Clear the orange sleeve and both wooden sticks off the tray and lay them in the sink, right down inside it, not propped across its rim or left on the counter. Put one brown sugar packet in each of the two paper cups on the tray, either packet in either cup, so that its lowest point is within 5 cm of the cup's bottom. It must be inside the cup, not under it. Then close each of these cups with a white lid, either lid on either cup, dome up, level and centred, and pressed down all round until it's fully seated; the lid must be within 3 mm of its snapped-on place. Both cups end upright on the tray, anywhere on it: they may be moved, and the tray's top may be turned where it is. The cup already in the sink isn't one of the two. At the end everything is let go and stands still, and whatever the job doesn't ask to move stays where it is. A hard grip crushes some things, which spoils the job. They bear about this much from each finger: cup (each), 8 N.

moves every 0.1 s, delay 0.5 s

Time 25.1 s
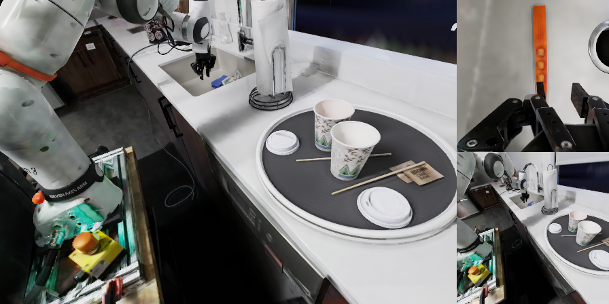C542 R447608521483596520576500565033e427500401

R514479414499487494500
R514480416500487493500
R515480419501486493500
R516479422502486492500
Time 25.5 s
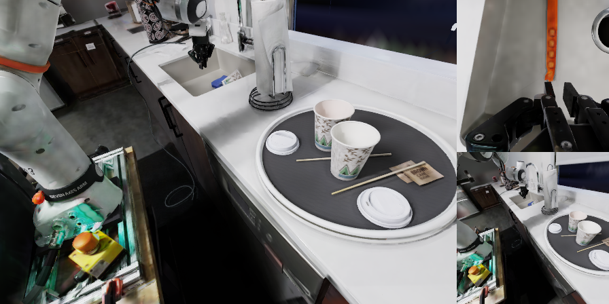C542 R451595503484597516572501569018e426484389

R518479424502486492500
R521479426502486491500
R524479428502485491500
R527480430502485491500
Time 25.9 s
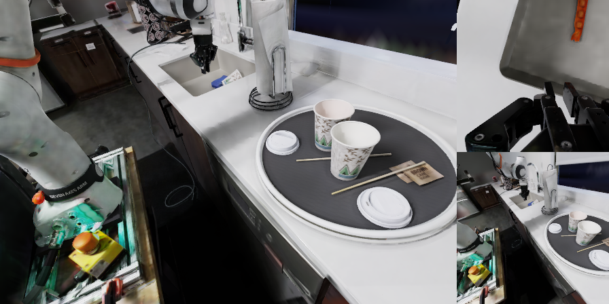C542 R457591475485598509565503576018e421470375

R532481431502485491500
R535481433502484491500
R540483435502484490500
R543484438502484490500
